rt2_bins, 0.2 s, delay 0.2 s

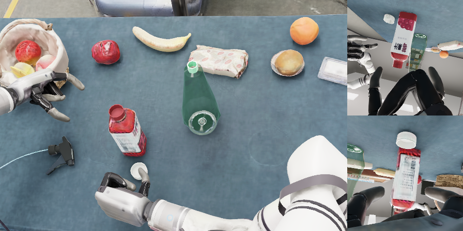R 289 44 115, 85 13 -51, -23 96 -13, 57, tips -8 89 127, -21 134 148, -25 71 85, -41 83 72, -57 78 64. L 445 185 168, -10 -95 -29, 97 -3 -22, 92, tips 36 72 132, 54 154 138, 39 76 68, 54 84 58, 67 81 46. Camera -5 -202 885, 50 17 -85, 9 -99 -14

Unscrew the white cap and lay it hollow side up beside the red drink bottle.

1 128 128 128 128 128 128 100 128 128 128 128 128 128 128 128 128 128 128 128 128 128 128 128 128 128 128 128 128 15 128 128 128 128 128 128 128 128 128 128 128 128 128 128 128
